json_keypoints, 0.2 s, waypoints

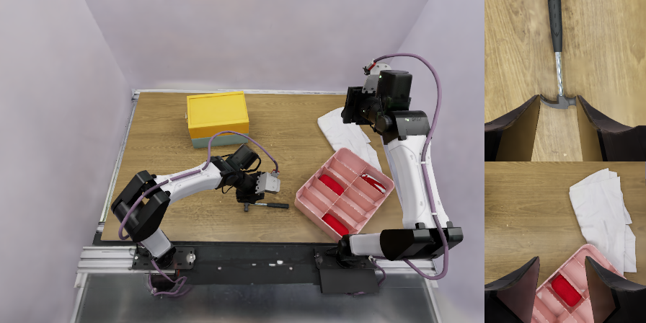R 366 -289 339, 81 3 -58, 4 -100 0, 50. L 197 -3 85, -8 -63 -77, -99 14 -1, 38. Camera -156 50 961, 49 -1 -87, 0 -100 1
{"right": {"points": [269.0, -292.5, 409.0, 365.1, -254.4, 338.7, 367.7, -324.1, 339.1]}, "left": {"points": [207.2, 72.7, 177.9, 168.9, 0.9, 85.1, 225.9, -7.3, 85.9]}}

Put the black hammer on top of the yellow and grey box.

{"right": {"points": [269.1, -292.5, 409.4, 365.2, -254.3, 339.2, 367.7, -324.2, 339.5]}, "left": {"points": [204.8, 71.0, 144.0, 169.9, -2.7, 51.5, 226.6, -8.5, 52.3]}}
